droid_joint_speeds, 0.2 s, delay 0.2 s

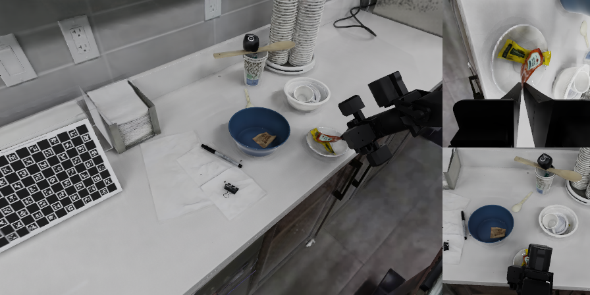R joints -8 94 69 -30 -1 -93, 421 -54 52, 56 -5 -82, 82 -6 57, 2. Camera 210 570 605, 53 -43 -74, -62 -78 1

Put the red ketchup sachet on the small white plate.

[0.00, 0.00, 0.01, -0.01, 0.00, 0.00, 0.80]
